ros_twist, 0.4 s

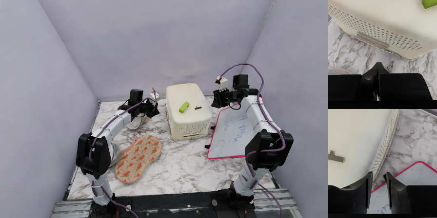R 471 -305 219, 64 36 -68, 45 -89 -6, 28. L 464 44 180, 42 -75 -51, -87 -50 3, 0. Camera -66 15 822, 65 -1 -76, -5 -100 -3

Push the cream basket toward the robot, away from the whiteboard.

right_twist: {linear: {x: 0.022, y: -0.034, z: -0.136}, angular: {x: 0.15, y: -0.44, z: 0.43}}
right_gripper: {position: 0.000}
left_twist: {linear: {x: 0.017, y: -0.053, z: -0.039}, angular: {x: 0.01, y: -0.01, z: 0.01}}
left_gripper: {position: 0.000}
